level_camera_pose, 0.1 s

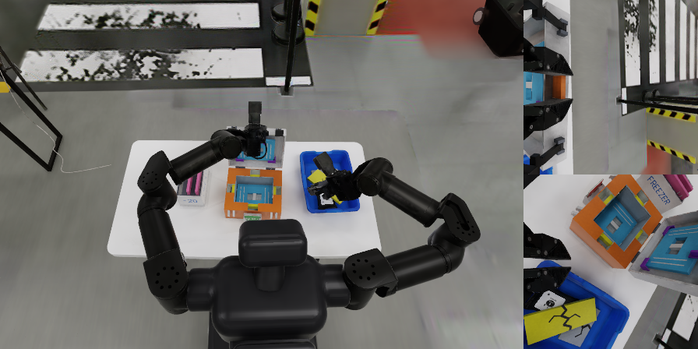R 222 1102 553, -30 88 38, 79 0 61, 10. L -2 1014 783, 3 66 75, 100 -1 -3, 34. Camera 1339, 2 87 49, 100 -2 0
R556776388470588538579500561010 L499754446503566575600499497034

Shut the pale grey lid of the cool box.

R556775388470588538579500561010 L499755445503567574600500497000
